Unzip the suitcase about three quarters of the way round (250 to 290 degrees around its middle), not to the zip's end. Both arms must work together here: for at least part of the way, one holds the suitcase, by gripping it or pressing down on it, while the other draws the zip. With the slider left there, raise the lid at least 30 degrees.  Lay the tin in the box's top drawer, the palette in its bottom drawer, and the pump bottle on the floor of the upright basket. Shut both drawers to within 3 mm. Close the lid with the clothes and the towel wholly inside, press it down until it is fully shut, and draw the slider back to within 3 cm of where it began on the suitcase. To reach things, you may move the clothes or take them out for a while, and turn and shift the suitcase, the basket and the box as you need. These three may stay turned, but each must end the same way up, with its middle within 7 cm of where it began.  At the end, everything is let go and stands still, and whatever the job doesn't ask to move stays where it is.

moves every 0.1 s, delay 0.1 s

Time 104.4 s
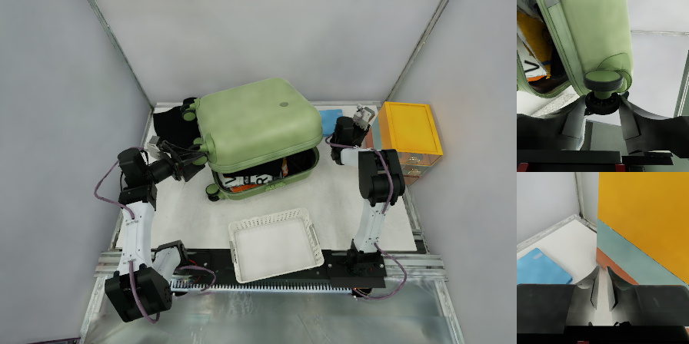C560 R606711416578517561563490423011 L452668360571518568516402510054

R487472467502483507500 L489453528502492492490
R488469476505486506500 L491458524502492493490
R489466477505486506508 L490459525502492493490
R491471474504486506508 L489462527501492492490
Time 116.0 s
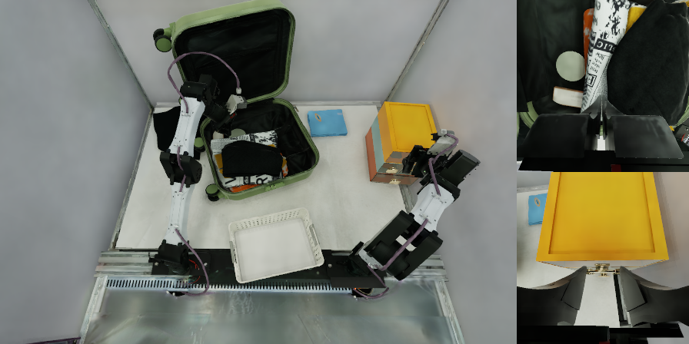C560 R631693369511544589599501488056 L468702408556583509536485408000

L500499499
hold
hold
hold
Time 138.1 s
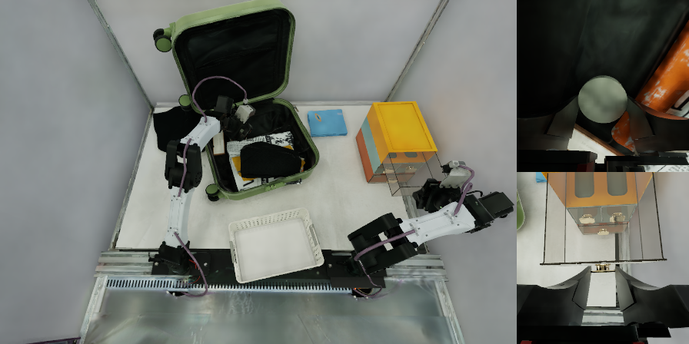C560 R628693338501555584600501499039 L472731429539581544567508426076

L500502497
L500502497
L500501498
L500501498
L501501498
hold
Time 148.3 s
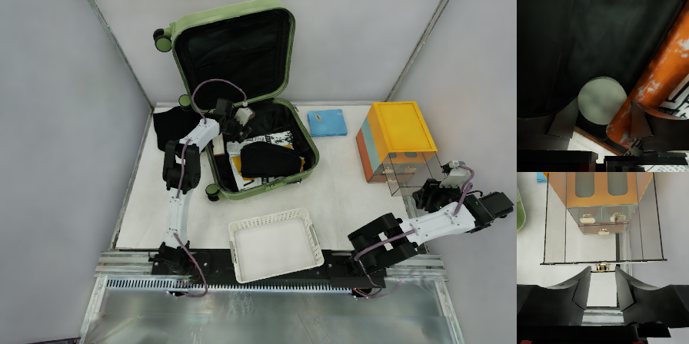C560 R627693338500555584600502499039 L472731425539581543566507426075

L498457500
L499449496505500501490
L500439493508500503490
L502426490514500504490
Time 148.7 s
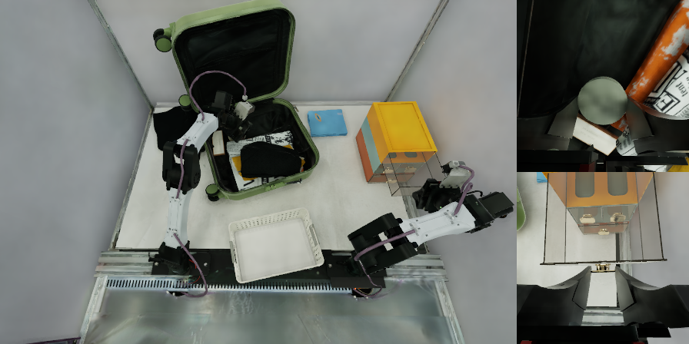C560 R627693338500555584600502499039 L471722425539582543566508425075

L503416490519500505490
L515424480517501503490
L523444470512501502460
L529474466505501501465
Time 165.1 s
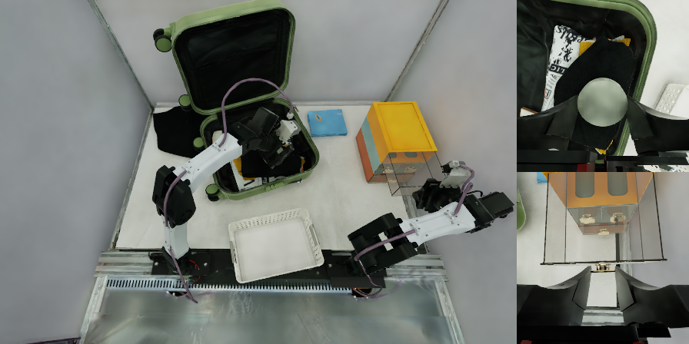C560 R627692338500554584600501499039 L512696378552578536549507413076

L523498480499495496490
L527500476498495496490
L521500482498496497490
L523504482498496497490
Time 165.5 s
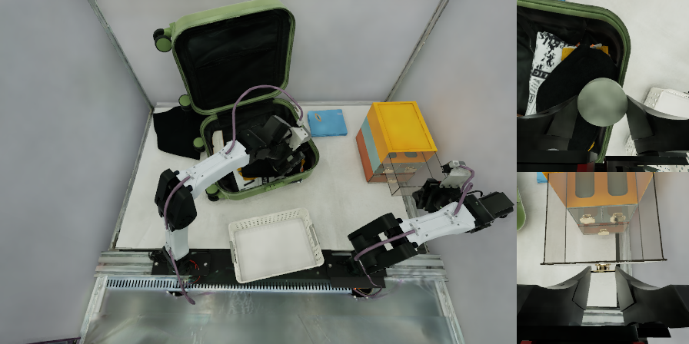C560 R627692338500554584600501499039 L521696370554577534549504413076

L524509485498495497490
L529512484498495498490
L535520484497496500490
L538528485497497502490
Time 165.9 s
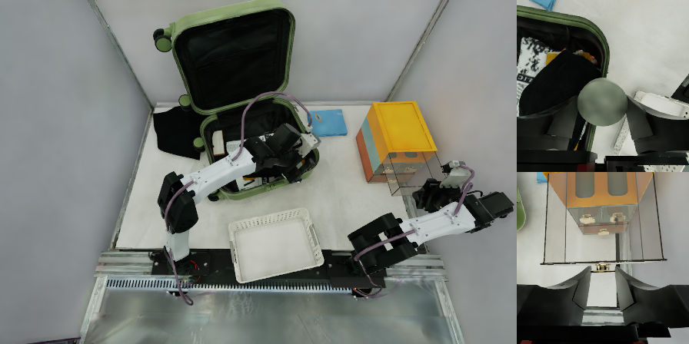C560 R627692338500554584600501499039 L528695362556576534550502413076

L538532491497496503490
L537533496498495503490
L537530498499495503490
L538530499499495503490
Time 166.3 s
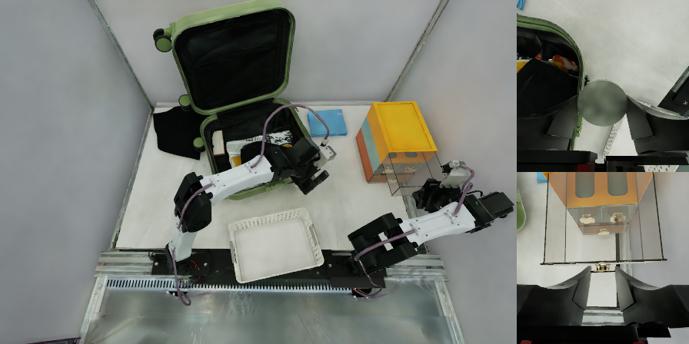C560 R627692338500554584600501499039 L541704356554578530549500413076

L527524501499496502490
L526526501499496503490
L526528501498496505490
L535530502499496505490
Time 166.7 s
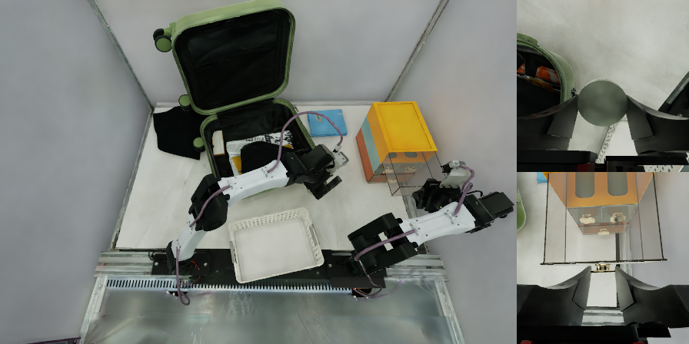C560 R627692338500554584600501499039 L550709355554579530549499413076

L525529499498497506490
L517539497497497507490
L513543499497497508490
L517543504498496506490
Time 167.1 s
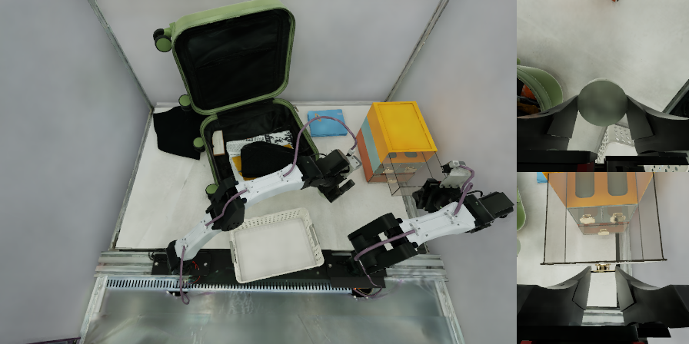C560 R627692338500554584600501499039 L561714354554579530549499413076

L511547503498496505490
L500547500498497506490
L494541500499497505490
L497534503500497503490
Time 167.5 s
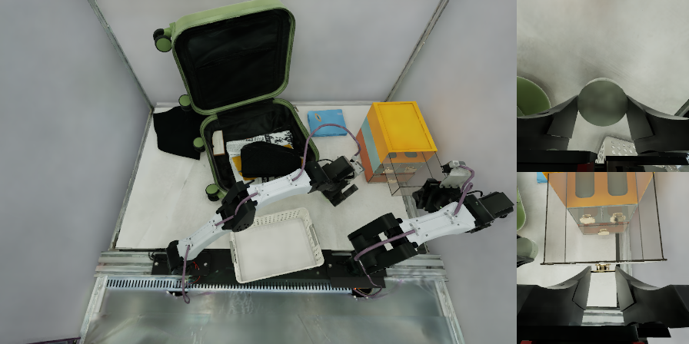C560 R627692338500554584600501499039 L565725353550582528550499413076

L500527505
L501518505
L499519504
L495521502
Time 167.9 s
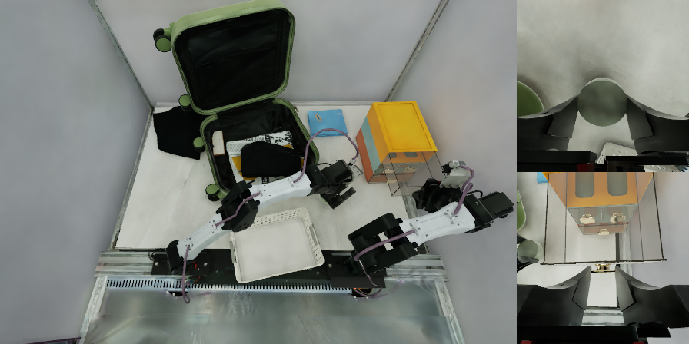C560 R627692338500554584600501499039 L565729353550582529550499414076

L493521502
L494516502
L496509503502498499490
L499502504502498498490
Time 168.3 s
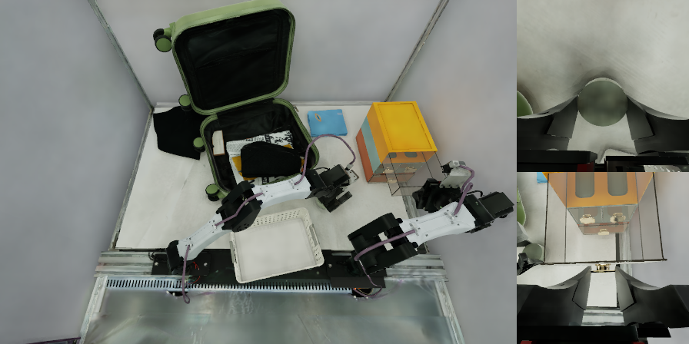C560 R627692338500554584600501499039 L563736353548583528551500414076

L498500504502498499490
L498500504
L498500503
L497500503
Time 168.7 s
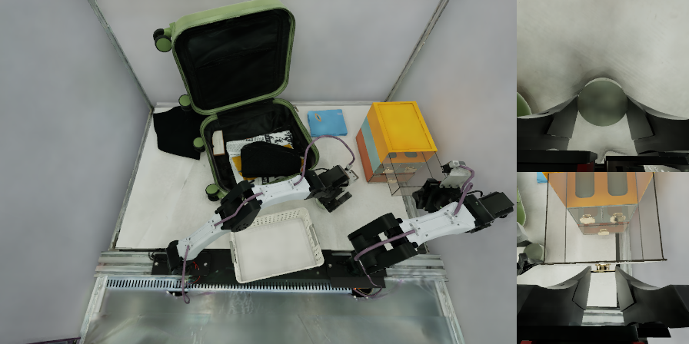C560 R627692338500554584600501499039 L563736353549583528551499414076

L497500503
L497500503
L497500502
L497500502
L497500501
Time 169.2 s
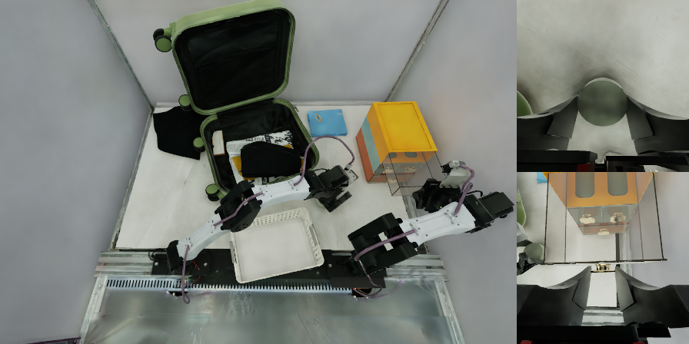C560 R627692338500554584600501499039 L563736353549582530551500414076

L498500501
hold
hold
hold
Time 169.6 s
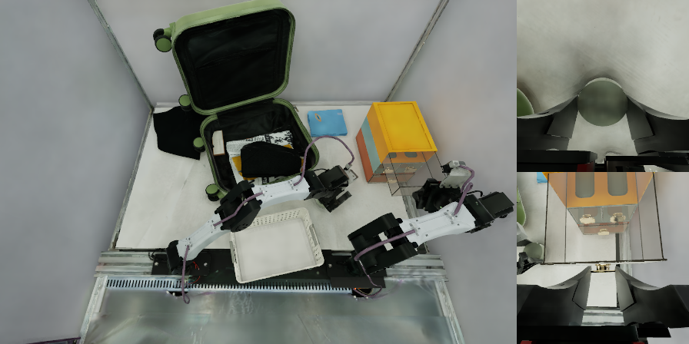C560 R627692338500554584600501499039 L563736354548582531552501415076

hold
R500500500500500500523 L499500499499500500514
R500500500500500500523 L499500499499500500509
R500500500500500500523 L499500499499500500508
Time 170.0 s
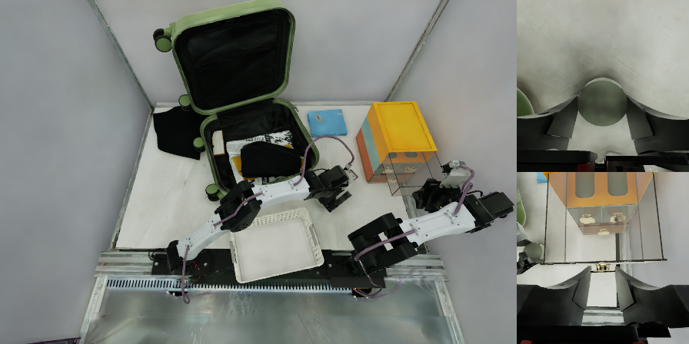C560 R627692338500554584600502499049 L563736354548582531552501415079

R501502499
R502503498
R502503498
R503503498
R497482492 L495479497
R491461486 L490458496
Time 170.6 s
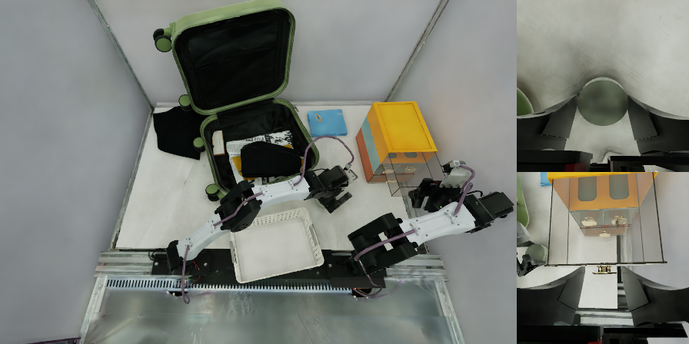C560 R627692338499553585600502499061 L562736353548582530552501415083

R483460484496500499500 L485446499500498500500
R475473484494499501500 L482442503501497499500
R469494487492498505500 L484451506501496499500
R464508489489497506500 L476463507500494500500
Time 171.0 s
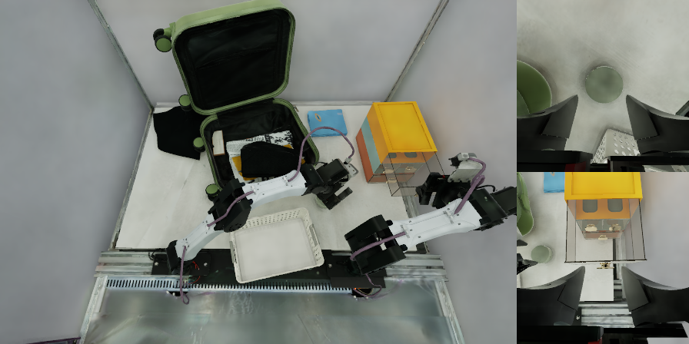C560 R625679336503553585600497499061 L558722352548582530553500415083

R462514490487497504500 L469471509499492501500
R457517492486497503500 L462474508499491502500
R467518491488499503500 L470483506500493502500
R468524491487501506500 L470484506501493502500
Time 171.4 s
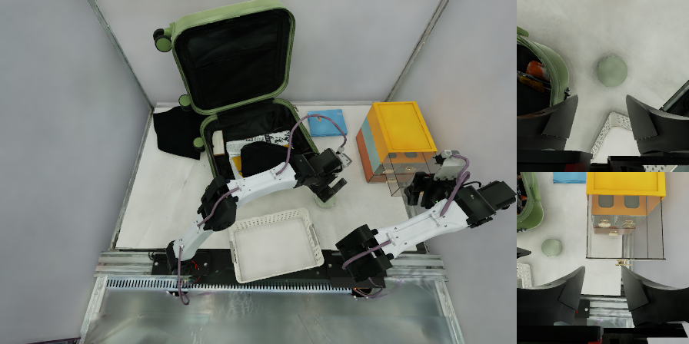C560 R614678335500558581600495504061 L550711353547582532558499418083

R470528492486502507500 L469486506501493502500
R463531494485500507500 L463485506500492503500
R474524493488502504500 L471487508500493503500
R478524497487503502505 L470486512501493502500
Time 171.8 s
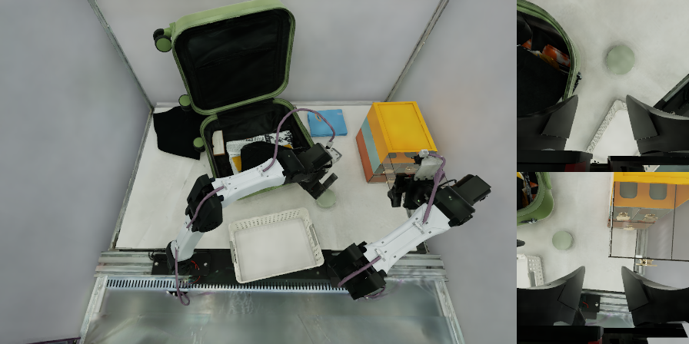C560 R603682334494565576600499508061 L541704354545582535562499422083

R480527503485504501505 L467490513501493503500
R474531509483502501500 L460493513500492504500
R475534511482505500507 L457493518500488505500
R480535512483508498507 L458494521501486506500
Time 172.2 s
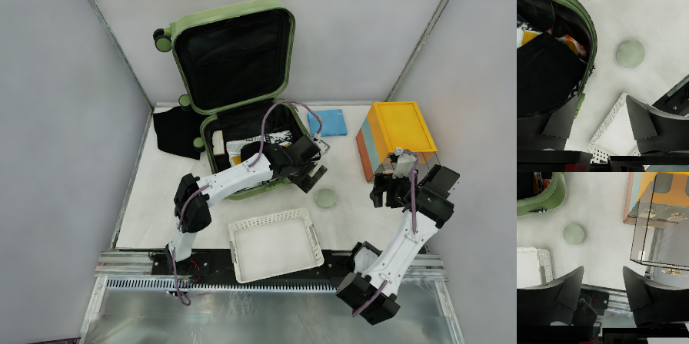C560 R591687336489572568599500516067 L531698357542582538567499426083

R481536514484509496505 L459498522501484507500
R491530512487511496500 L467505517501487507500
R491530514488511495507 L466509518500486508500
R489530515488510495507 L466509520500486509500
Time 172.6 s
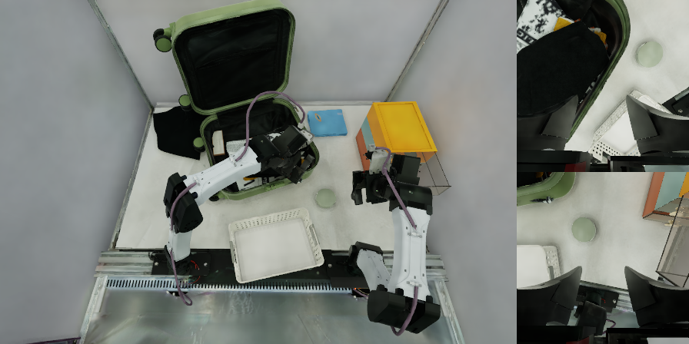C560 R581694339488581557598502518073 L520695362535583543576502436083

R480534517487507494506 L462508525501484509500
R485529514490506495500 L467507522501486508500
R487532514492507495505 L467506523502486507500
R487534513493507495500 L466506522502486507500
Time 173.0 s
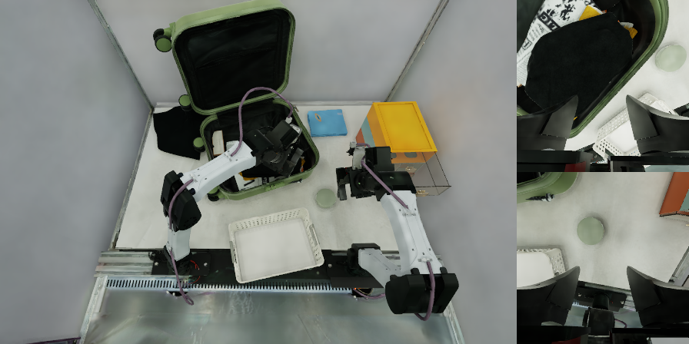C560 R573702343489588546598504517080 L511696368524585547584506446083

R481536515494505494500 L461507524502484508500
R484532513495504495500 L465507521501486508500
R491535506497505495500 L466508520501486508500
R496536498500505495500 L468508519501487508500
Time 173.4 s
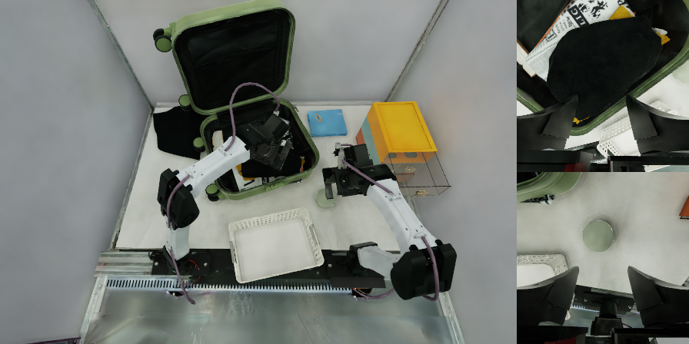C560 R566711347490591540599504516083 L502696374514585551590510458083

R495541493501504495500 L467508521501486508500
R493543491501503495500 L464508523501486508500
R497528497503504496500 L460509526501484509500
R501515502504504496500 L458510528501483510500
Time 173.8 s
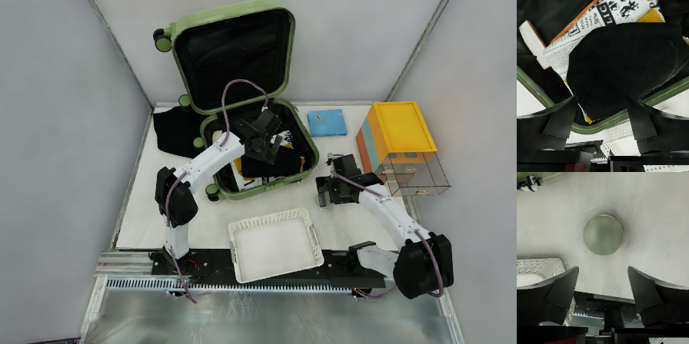C560 R562722343491593536599503516083 L493696379505585552594514469083

R505505506504504496500 L457510529501482510500
R507504504503503496500 L457511531501481511500
R507505501502502496500 L457514532500481511500
R507506499501502495500 L457516531499481512500
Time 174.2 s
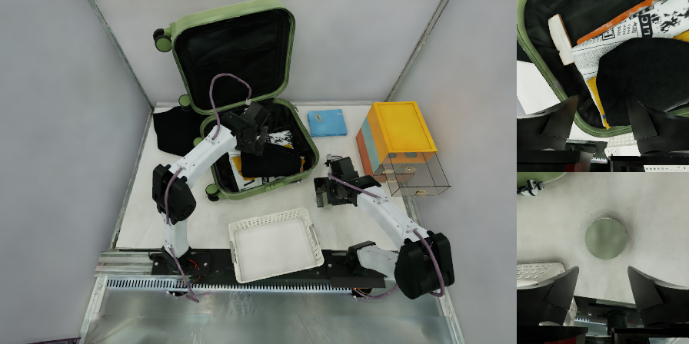C560 R561723344492592539599503514083 L481695387492584554597518486083

R507506498501501496500 L458519533499481512500
R505504499500501497500 L461521535499481512500
R503502499 L466522534499482512500
L471529534498487510500
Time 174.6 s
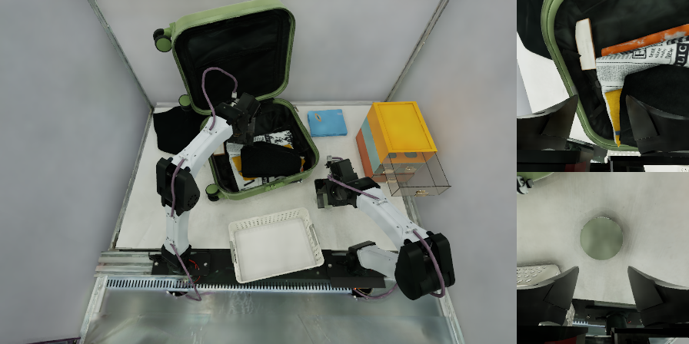C560 R563725344495591540599500512083 L469697398476582552597525506083

L474535533497492509500
L480532525497496507500
L483534525499498506500
L486534525500500505500
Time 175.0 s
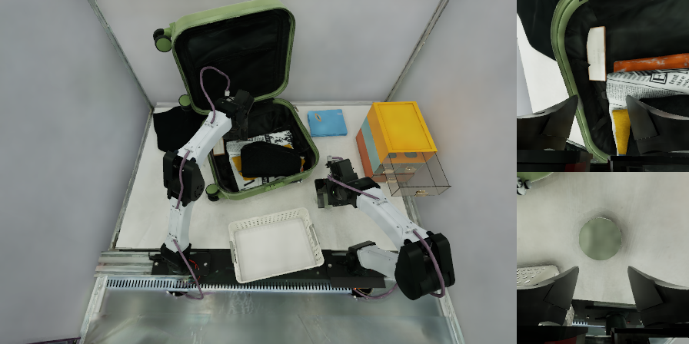C560 R563725344496591540599499512083 L463703404470583547595528513083

L488536526500501505500
L489535520499501505500
L489537516498501505500
L490536511497502505500
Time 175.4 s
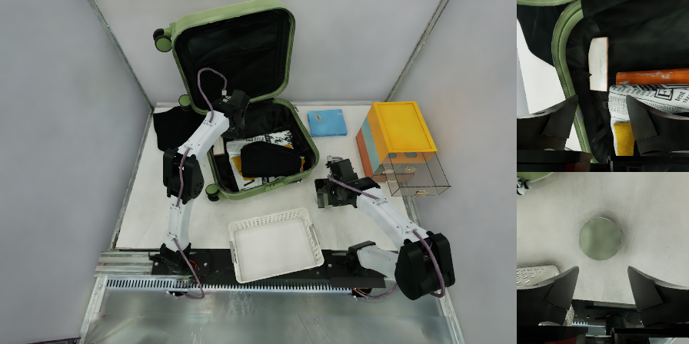C560 R563725344496591540599499512083 L460707409469581549595527514083

L491534511498502505500
L491531511498502504500
L492529510498501504500
L492527510498501504500
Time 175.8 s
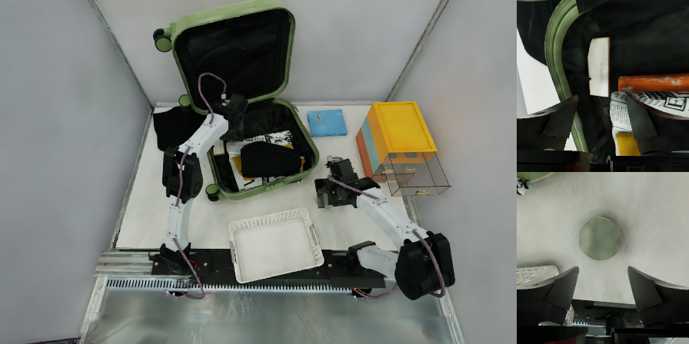C560 R563725344496591540599499512083 L458712410468581549595529514083

L493526509498501504500
L492528508498502504500
L492529506497502504500
L494526506497502504500
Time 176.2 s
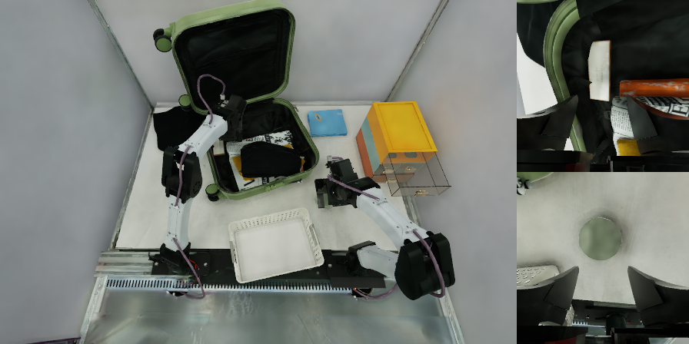C560 R563725344496591540599499512083 L457714411468581549595529514083

L496520506498501503500
L498517506498501503500
L497518505498501503500
L497518505498501503500
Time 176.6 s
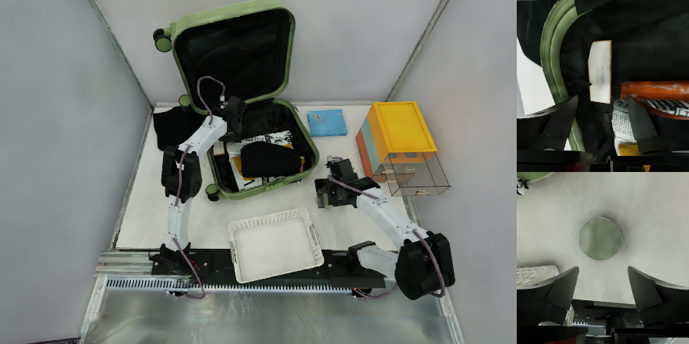C560 R563725344496591540599499512083 L456716411468581549595529514083

L497518505497501503500
L497518504497501503500
L497516502497501503500
L498506502
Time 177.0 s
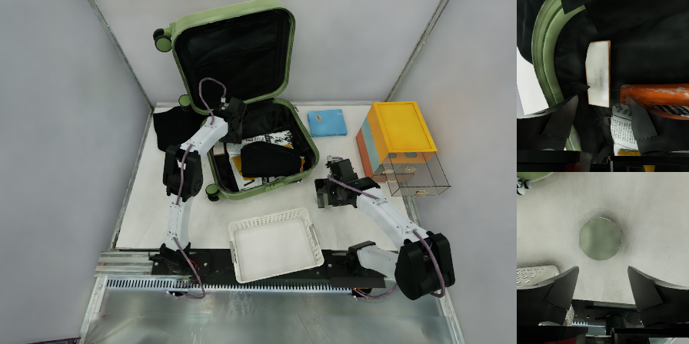C560 R563725344496591540599499512083 L456720412467582548594531512083

L499497502
L499495501
L499495500
L499496500
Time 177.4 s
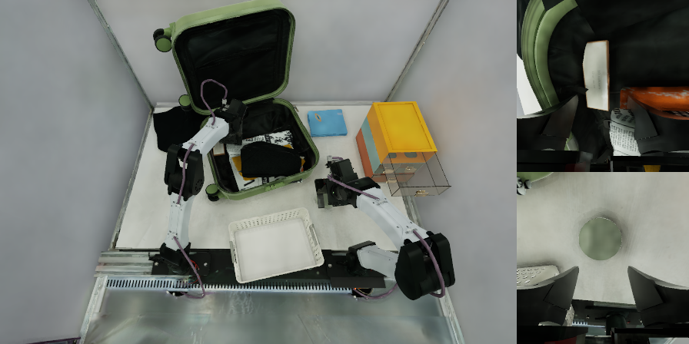C560 R563725344496591540599499512083 L456721412467582547594532511083

L499496500
L499496499
L499496499
L499496499
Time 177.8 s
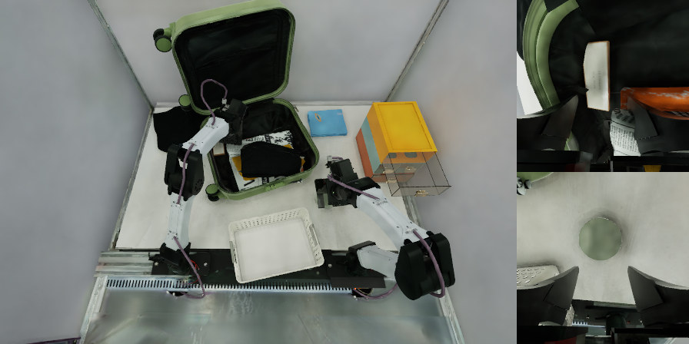C560 R563725344496591540599499512083 L455721412467581547594532512083

L500496499
L500497499
L500497499
L500497499
L500496500
L501495501
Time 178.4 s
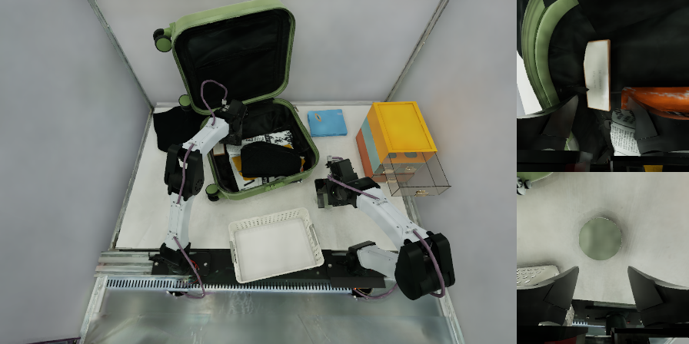C560 R563725344496591540599499512083 L455721412466581547594532511083

L501496501
L501498501
hold
hold
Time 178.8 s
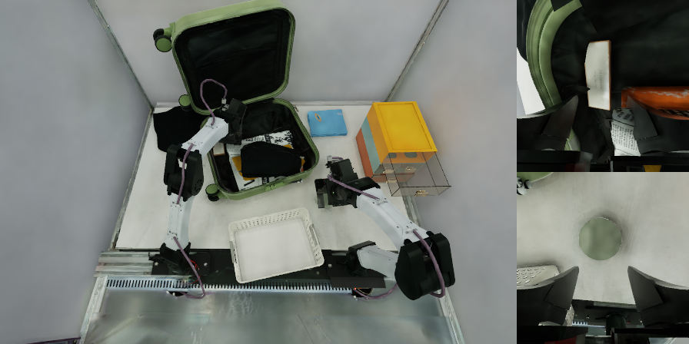C560 R563725344496591540599499512083 L455721412466581548594532512083

R498503507 L498505504500499501500
R495505513 L495511507500498502500
R494509518500500499500 L494515510500498502500
R492509524 L494520512500498503500
R492508527504499501500 L495524512499498502500
R492507529506500501500 L498527511
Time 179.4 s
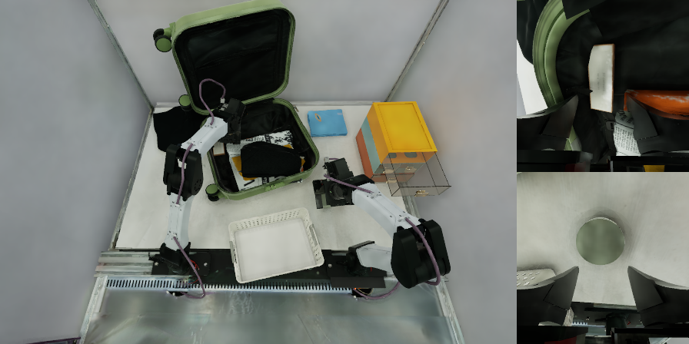C560 R563730345497594535599498512083 L453721413465580548593533514083

R494502525507500502500 L499525508
R495502523507500502500 L500523508
R496503521506500501500 L500522508
R497505518505500501500 L500522508
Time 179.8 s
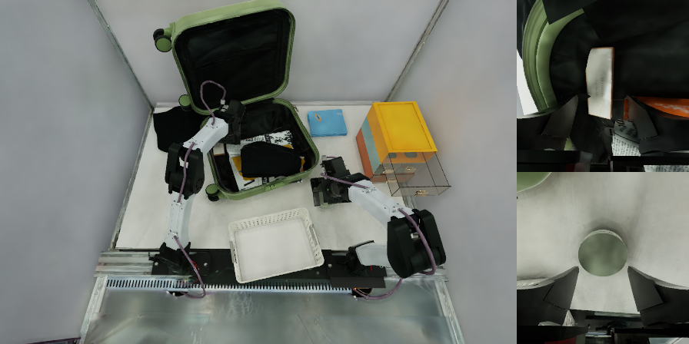C560 R561732349497593537599499512083 L453724415464580548593533514083

R498507516503500500500 L499522507
R499506515504500500500 L499521506
R499507514503500500500 L499520505
R500508513503500500500 L500519505
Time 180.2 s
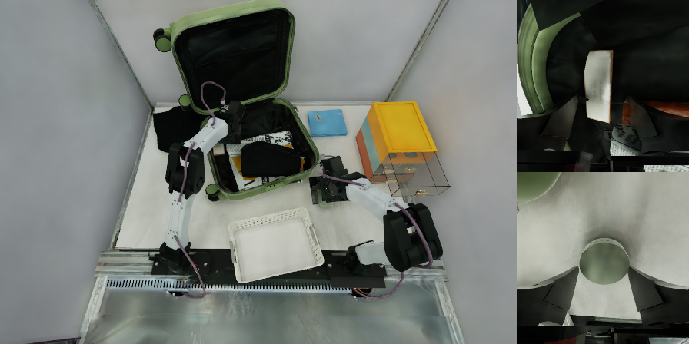C560 R561734351496593537599499512083 L453725416464580548593533515083

R500507511 L500519504
R501506510 L500519504
R501504509 L499518503
R501503508 L499518503
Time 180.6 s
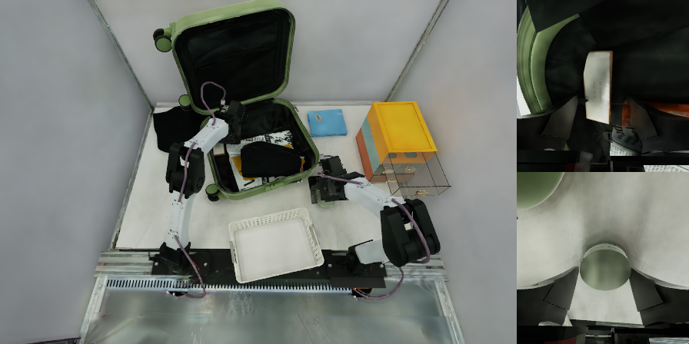C560 R560736353496593538599499513083 L453725416464580548593533515083

R501502506 L499516502
R501502506 L499509502
R502502506 L500501502
R502502506
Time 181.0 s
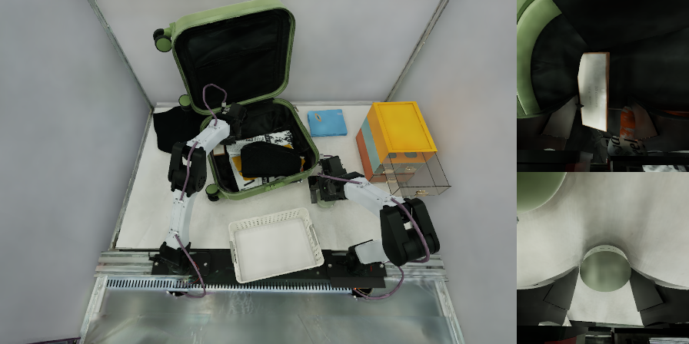C560 R560736353496592538599499513083 L453729416463580547593534514083

R501501505
R502501503
R502500502
R502500501
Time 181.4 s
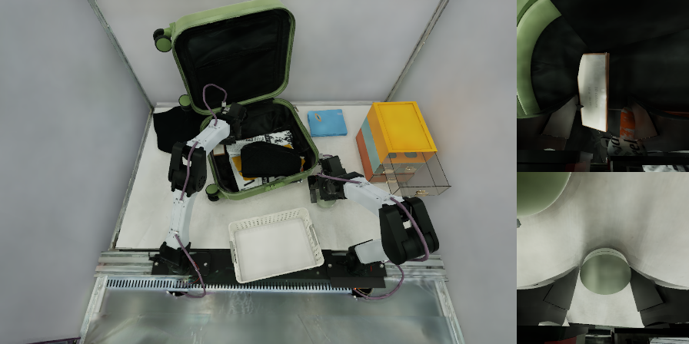C560 R560737354496592539599499513083 L453729417463580547593534514083

hold
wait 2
R501500499 L500503499
R501501498 L500504499
R501501498500500500460 L500504500500500500460
